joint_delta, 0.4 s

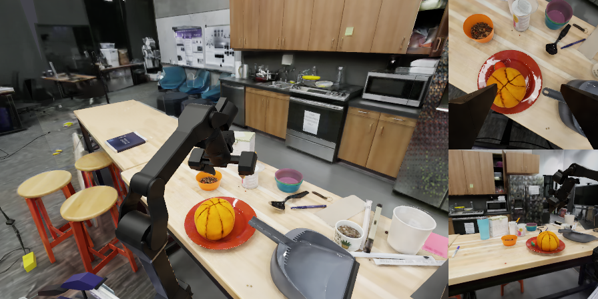R joints 15 82 104 -83 -2 -11, 294 83 245, 46 16 -87, 42 -90 6, 86. Camera -121 -329 613, 63 64 -44, 70 -71 -4

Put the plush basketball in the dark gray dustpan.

R590558406473493473500
